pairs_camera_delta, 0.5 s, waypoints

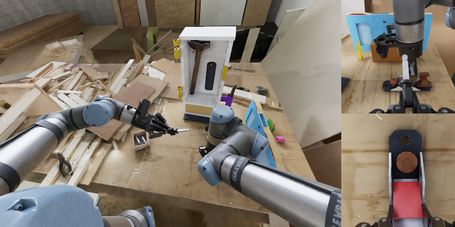R 205 226 687, 9 73 67, 98 4 -18, 39. L -1 77 617, 90 37 21, -15 74 -65, 13. Camera 734, -10 -67 -74

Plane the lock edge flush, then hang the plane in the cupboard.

R: position x=-7 y=-87 z=-106 rotation rx=+0.7 ry=-0.2 rz=+0.0 grip=-39 | L: position x=-1 y=+0 z=+0 rotation rx=+0.0 ry=+0.0 rz=-0.3 grip=-13
